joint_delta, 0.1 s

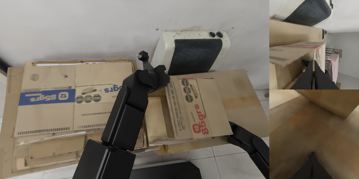R joints -5 13 14 -72 -5 31 17, 426 -107 14, 61 55 -58, 67 -74 0, 0. L joints 42 -28 -40 74 104 17 -54, 556 114 243, 31 -80 -51, -1 -54 84, 2. Camera 315 322 733, 38 -15 -92, -12 -99 11

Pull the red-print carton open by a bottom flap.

R500503502477487512501500 L491484504509503503496498
